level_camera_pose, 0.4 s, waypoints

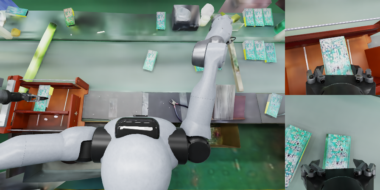R 433 894 495, 0 99 -17, -96 -4 -27, 89. L -612 794 187, 27 94 20, 95 -23 -22, 71. Camera 934, 0 97 25, 100 0 0
R608724374500599483404496473089 L347699297527594520595477478071

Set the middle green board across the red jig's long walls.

R608726374499599485404495473090 L347700297527594521595477479055
